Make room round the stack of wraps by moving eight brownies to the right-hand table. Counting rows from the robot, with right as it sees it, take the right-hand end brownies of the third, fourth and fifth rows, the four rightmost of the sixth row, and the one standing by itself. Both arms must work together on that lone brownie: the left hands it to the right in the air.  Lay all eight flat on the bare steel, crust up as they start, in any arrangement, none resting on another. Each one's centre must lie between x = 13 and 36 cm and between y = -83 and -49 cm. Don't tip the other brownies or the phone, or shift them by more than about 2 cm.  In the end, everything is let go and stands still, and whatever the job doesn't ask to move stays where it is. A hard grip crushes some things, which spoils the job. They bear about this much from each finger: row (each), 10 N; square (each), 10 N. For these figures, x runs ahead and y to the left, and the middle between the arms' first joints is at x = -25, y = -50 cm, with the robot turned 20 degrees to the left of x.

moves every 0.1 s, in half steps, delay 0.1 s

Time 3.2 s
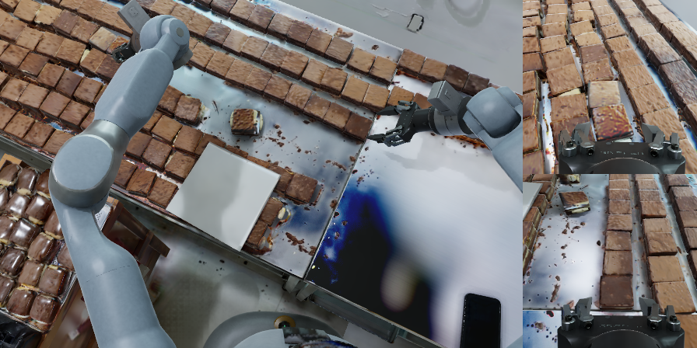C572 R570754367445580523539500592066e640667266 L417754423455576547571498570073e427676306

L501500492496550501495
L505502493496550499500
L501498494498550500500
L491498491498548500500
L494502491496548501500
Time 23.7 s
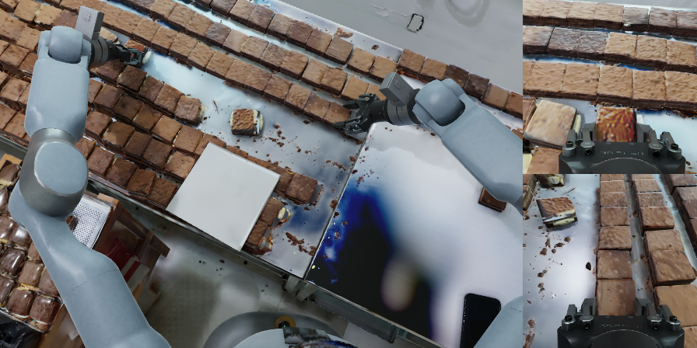C572 R551764379446581525543501590053e628674281 L418762424522585548593498462056e419672302

R500502498498500500508e497492505 L498500500500500500495
Re497492505 L498500500500500500508
hold
R502470500 L502468500
R504436497 L504436497
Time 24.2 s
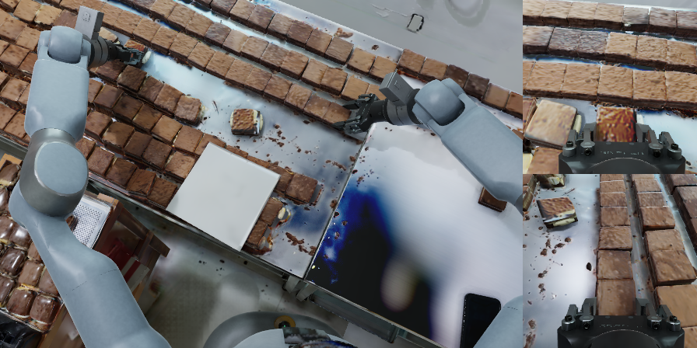C572 R551764378446581524543502590052e628673280 L418762424522585548593497462054e419670302

R512422498 L514420498e492436487
R518428497 L519430495e494438485
R514460496 L517466491
R504482501 L510488498
hold
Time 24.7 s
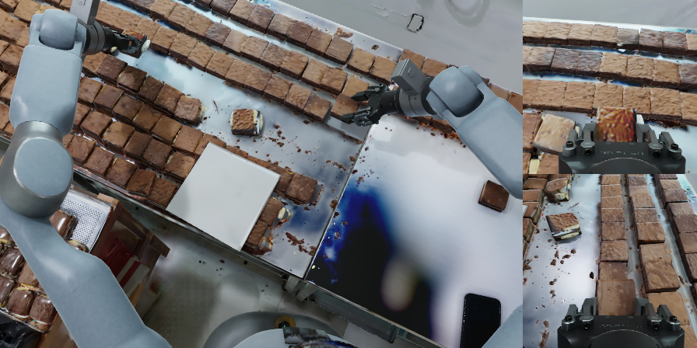C572 R553751377446581524543501590052e630667277 L421748423522585548593498462054e417660299

hold
hold
hold
hold
hold
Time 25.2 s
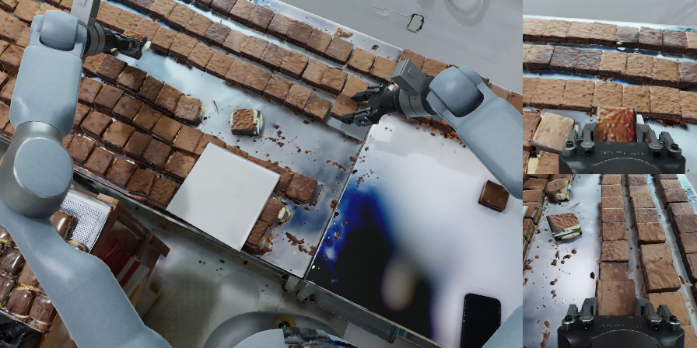C572 R553751377446581524543501590052e631667277 L421749423522585548593498462054e416660299

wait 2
R515498492 L525496480
R530498483 L552496457500502500500
R552498471 L597498432500508498500
R559498462502498500500 L620500416498512498500
R566498457 L629500409497512496500e477450459
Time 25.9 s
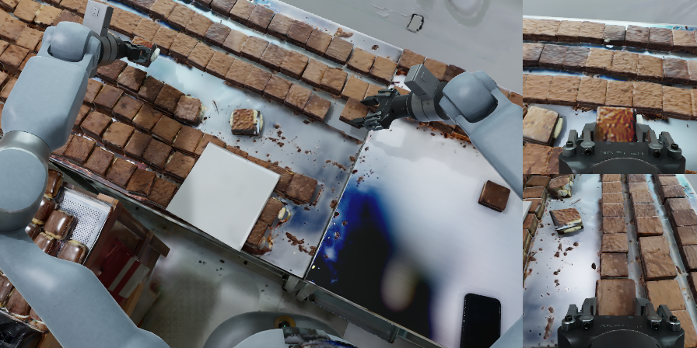C572 R561750373446580524543501590052e635666272 L430747414521585549593499462054e411653292

R567500453 L625498409498512498500e486452466
R570500455e532488448 L619502408498512500500
R570500455500498500500e530490449 L617500410500510498500
R572500454 L619500408500510498500
R572500456 L619500408500510498500e508470489
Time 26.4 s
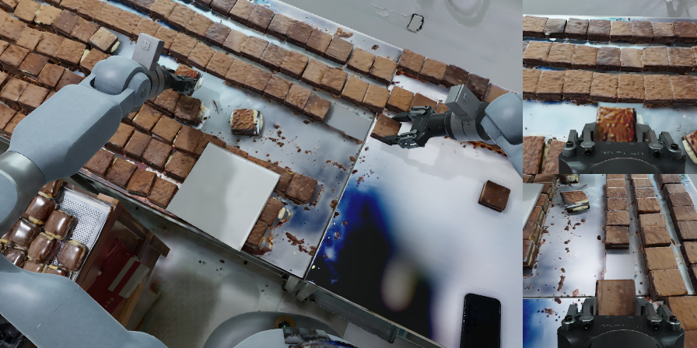C572 R578750362446580524542501591052e644664258 L458746393525585547590498456054e406644284

R570502456 L617500410498510500500e516468497
R570504455500498500500 L613502409498510502500
R572508454 L615502411500512500500
R572508456 L615502409500512498500
R572510458 L613504409500510498500
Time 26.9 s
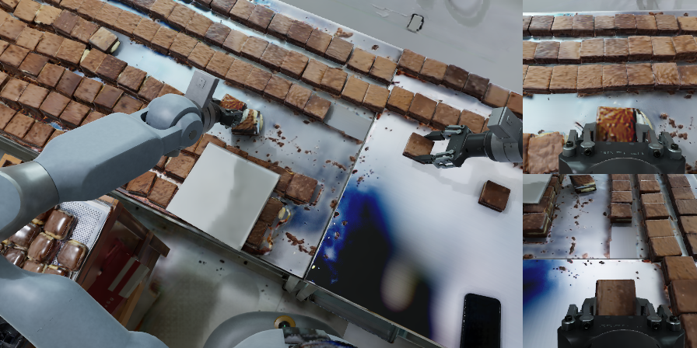C572 R596751350445580523540501591052e650665245 L486746373528585545587498450054e410639284

R574512458 L613504409500510500500
R574514458500500498500 L613508409498510500500
R574514458 L611508409498510500500
R567520463 L609510410500510500500
R560528468 L607512410500510500500e561508543
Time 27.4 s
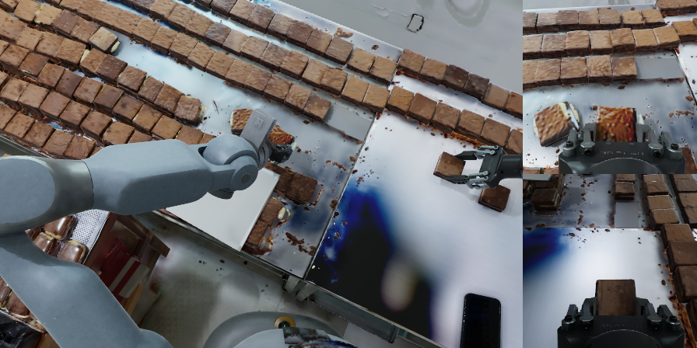C572 R614754339445581523540501592052e653667234 L514747352531584543583498444054e422635291

R543538475 L607514408498510500500e570514546
R529542481 L609514410498508500500
R517538489 L608514412500508500500
R513532494 L608514412500510500500
R508518497 L606514412498510500500e586544543
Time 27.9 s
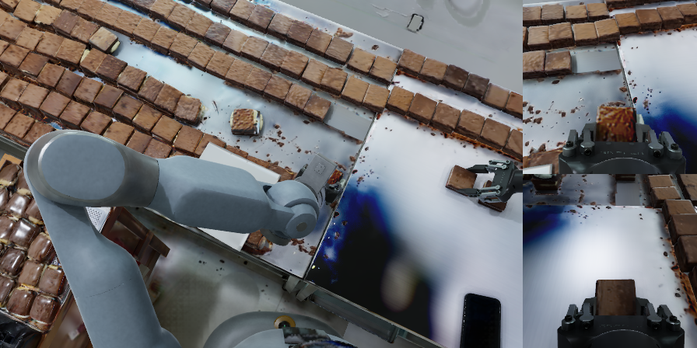C572 R622762334446581523540501592052e654669231 L541750331534585541579498439054e443637302

R502508500 L606512414500508500500e584562543
R500504500 L594526426500506498500
R500504500 L583538436498506498500
R500504500 L547546464e543580526
R502504500 L526546484e512590524
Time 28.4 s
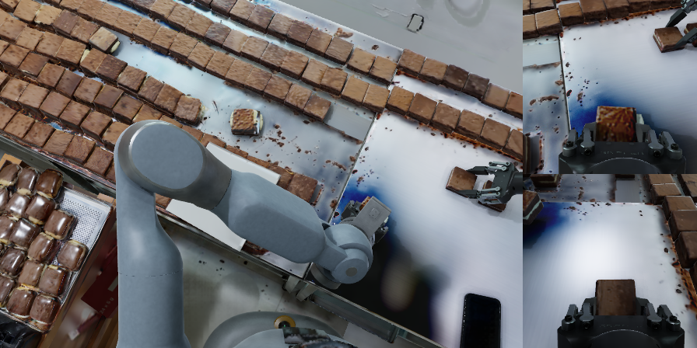C572 R623763334445581523540501592052e654670231 L563756313536585539575498434054e465648310

L507534493
L503510495
hold
hold
hold
R500500500500498500518 L502500498500500498515
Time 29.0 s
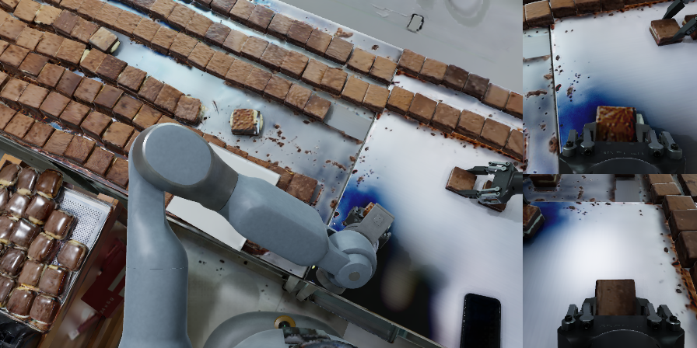C572 R623764334446581523540501592052e654670232 L565761311536585539576498435054e465658313

R500498500500498500518 L502498498500500500515
R496478503500500500513 L491468506500502500511e466510501
R489458506 L480436511e441498499
R469438519 L445438537502512498500
R452434530 L417452552502526498500
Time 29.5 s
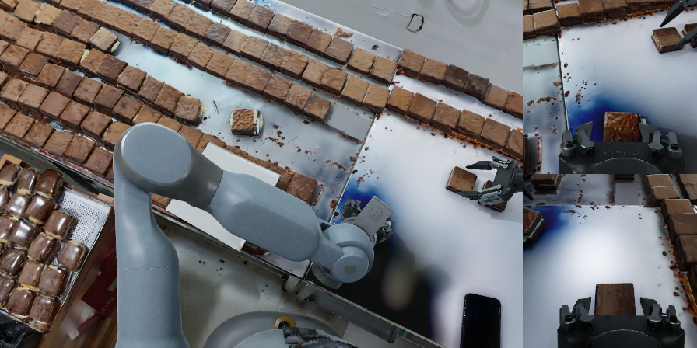C572 R622759335446581523541501591069e654669232 L562753314537585538574498433068e456659311

R430452542500498502495 L389474568502530500500
R415472550500498502495 L387486567504534499500
R409484551 L379494570502532500500
R411488549 L382494571500530500500
R411490549 L381494580500530502500
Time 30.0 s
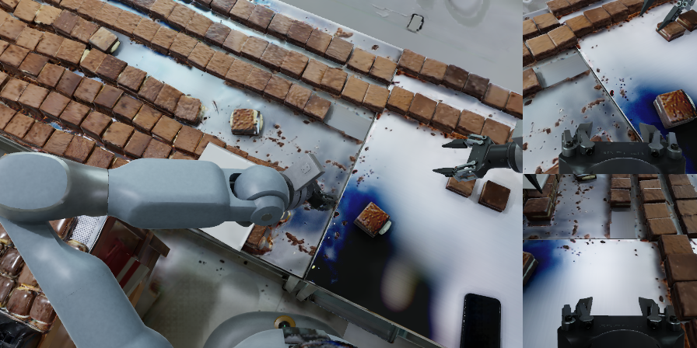C572 R604752347446581523541501591065e651666241 L535748331549583526549498413068e417654297

R411492549 L379496582499530504500e446466442
R411494549 L380496584499530506500e475452459
R411496549 L377492590501530508500
R413498550 L377496590500528510500
R415498552 L377498590502528512500
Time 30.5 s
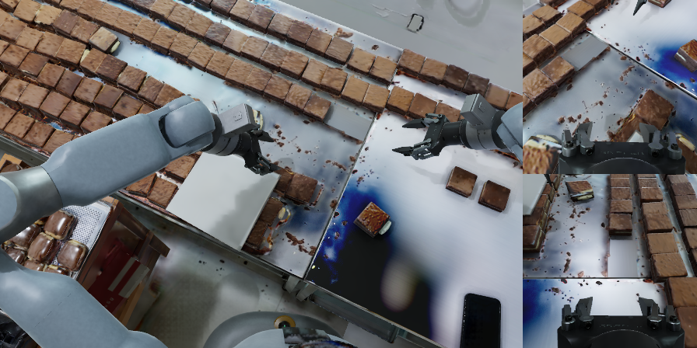C572 R582751359446581522540501592065e645664256 L505747349550586508519498402068e406649286

R415500552 L379498590502530512500
R415500554 L377500590502530514500
R415502554 L375504591504528515500
R417502554 L374504589504528515500
R423502549 L376504586504530515500
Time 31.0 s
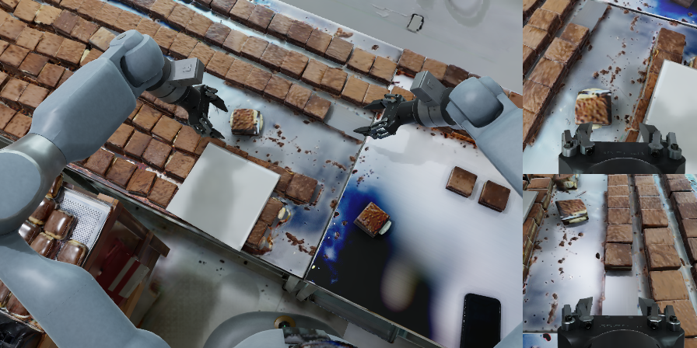C572 R560753372446581522540501592065e634665273 L476747369541591495487500401068e413649293

R428502546 L378504586507528517500
R447500537 L402504570506520513500
R462498526498502500500 L426502554506514509500
R484496517 L462500528503506506500
R493492507 L486498512
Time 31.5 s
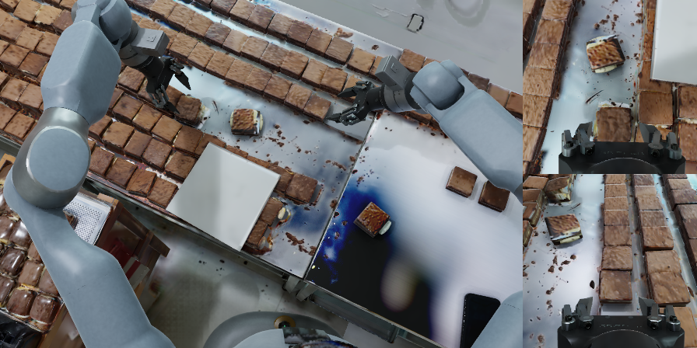C572 R546754381446582522540502591065e624667283 L454748385529595490466501406068e424657303

R500494502
R498494500
R498494500
R498494500
R500496500
R500496500
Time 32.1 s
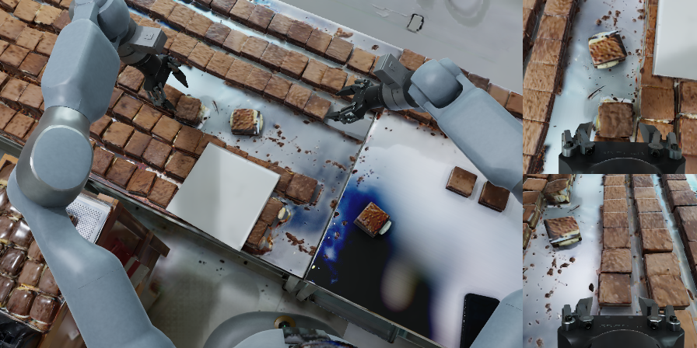C572 R546754381446581522541502591065e623667284 L453748386528595491466501406068e425657303

hold
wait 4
R487518506 L508520497
R476536512502500502500 L515542496
R470546513 L517552491
R476542512 L515550490
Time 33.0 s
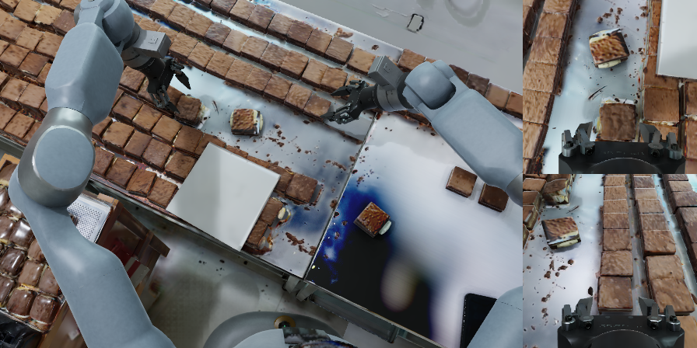C572 R543758382445581523541502591065e621669286 L455752386528596491466501406068e425658303

R478534514502502500495 L515540494500502500495
R480532513500502500495 L513538494500502500495
R487520506500500500495e482504513 L509524494500502500495
R495506505500500500495 L503510495500500500495
R505502503500500498495 L502502500500500498495
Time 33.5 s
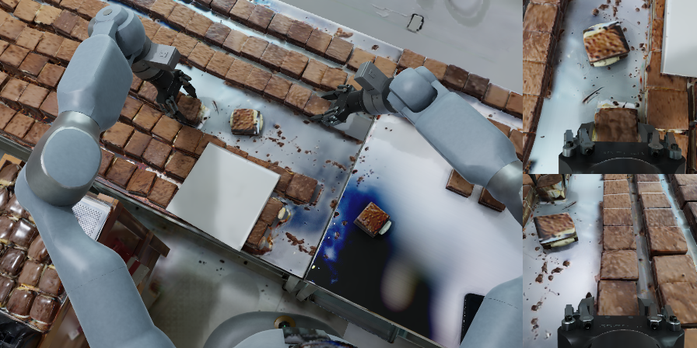C572 R538765385445580523541502591060e617673289 L457761385528596491466501406063e426661304

R500502502500500498495 L500500500500500498495
R500502500500500498495 L500500500500500500495e506494501
R500502500502500500495 L502500500500500500495e506492501
R500502500500500500495 L500500500500500500495
R500502500500500500495 L500500500500500498495
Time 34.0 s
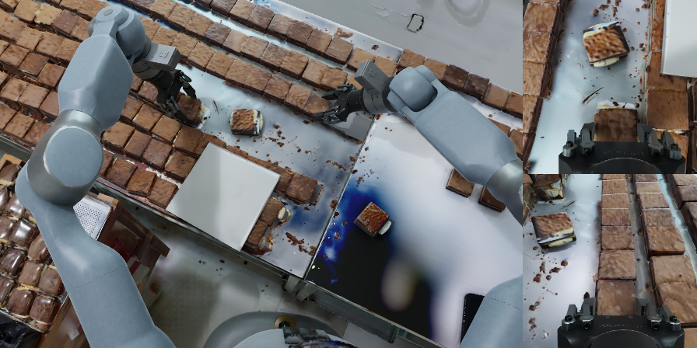C572 R538764385446581523541501591053e617672289 L457761385528596491466501406057e427661305

R502502500500500500495
R500502500500500500495 L500500500500500500508
R500502500500500500495
R500502500500500500508
R502468498 L502468500
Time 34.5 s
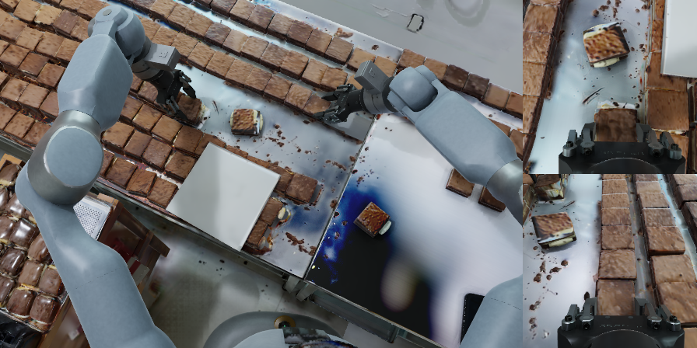C572 R538764385446581523541502591050e617672289 L457761385528595491465501406055e426660304

R504436497 L504436499
R510420498 L514422498
R515428496 L521432495
R511460494 L517464491
R502482498 L508488497
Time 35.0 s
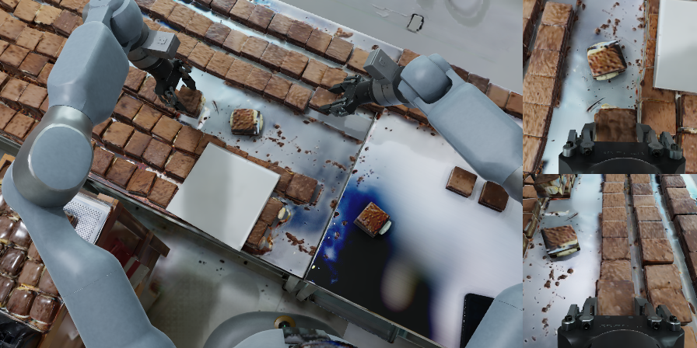C572 R541752384446581523541501591050e620666286 L459747384528596491465501406055e426654302

R497496496
R500496498
R500496500
R500496500
R498496500
R500496500
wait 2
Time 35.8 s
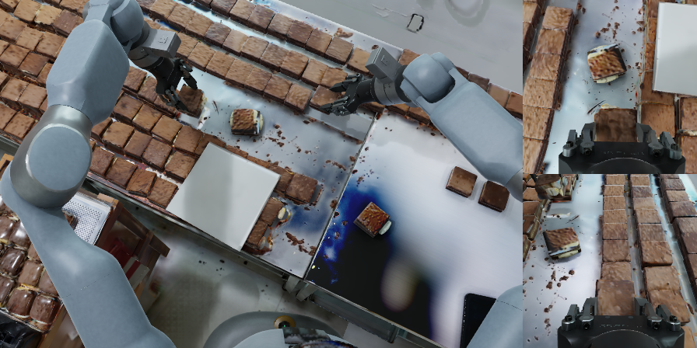C572 R541751384446581523541501591050e621665285 L460747383528596491465501406055e425652302

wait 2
R515498492 L532498487
R529498481 L563496474
R552498469 L599494458500506500500
R560500460 L615494447500506500500
R568500455 L626496441500506500500
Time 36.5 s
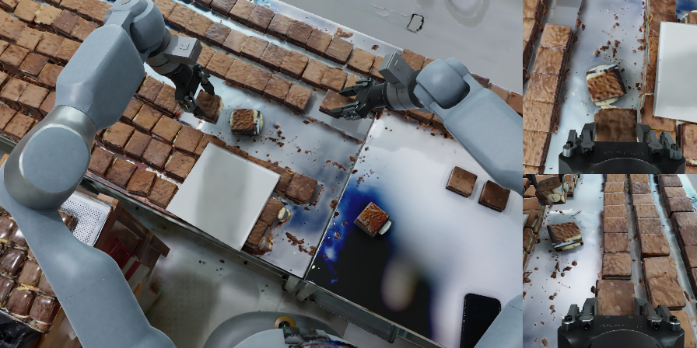C572 R548750379445580523542502591050e626664281 L473746378528595491466501406055e426648301

R569500453 L626496441500506500500
R571502450e542484449 L626498441500506500500
R571502452500498498500e538486447 L625498444500506500500
R571504450 L623498444500506500500
R572504454 L623498444
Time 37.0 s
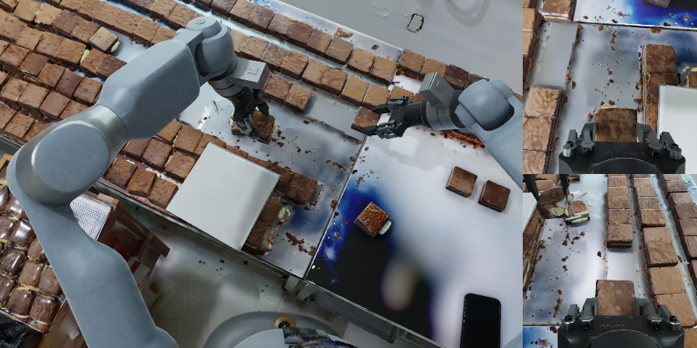C572 R567750367446581523541501591050e638662267 L505746364528595490463501407055e434642302

R573508452 L621500444500506500500
R571508452 L623502444500506500500e550508518
R571512452500498500500 L621506448e550518520
R571514452 L623512446502504500500
R574516454 L623512444502506500500
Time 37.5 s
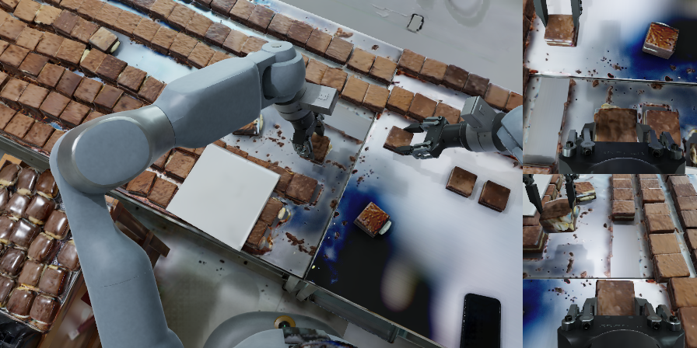C572 R585751355446581523540501592050e646662253 L536746351527596489461501408055e448642306

R572516454 L621514444
R564522459 L619516449500504498500e574534519
R559530464 L620514453e575540516
R542538473 L605526461
R531546481 L590538466500502500500
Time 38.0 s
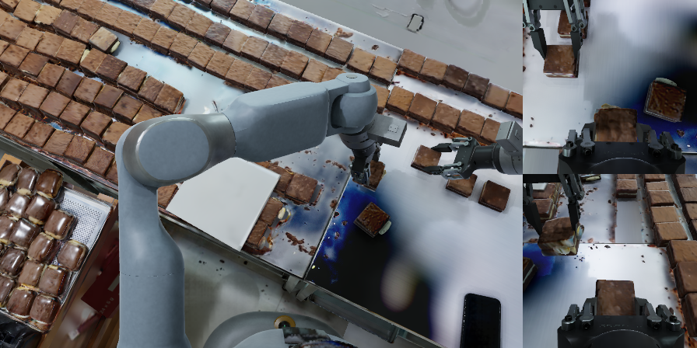C572 R601756345445581523540501592050e651665242 L567751337527595488458501409055e466648310

R517542489 L552548484
R515536494 L527548494
R510520496 L509528505
R506510499 L506508501
R502504502
